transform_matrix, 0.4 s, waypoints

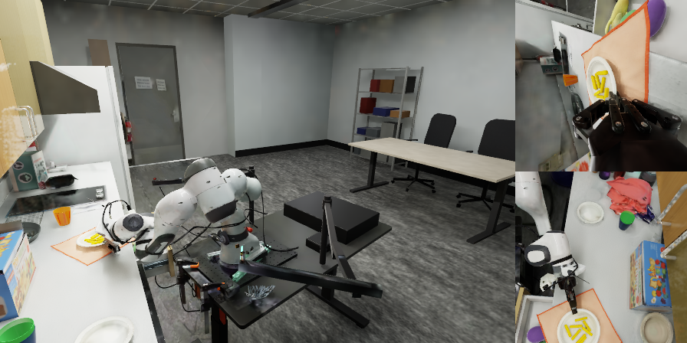R 461 -331 28, 14 -82 -55, -9 54 -83, 8. Camera 701 971 716, -63 -72 -30, -75 66 0
matrix: -0.986 -0.092 0.141 0.461 -0.168 0.545 -0.822 -0.331 -0.001 -0.834 -0.552 0.028; gripper: 0.008

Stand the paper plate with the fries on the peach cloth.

matrix: -0.987 -0.090 0.135 0.460 -0.162 0.538 -0.827 -0.333 0.002 -0.838 -0.545 0.029; gripper: 0.026
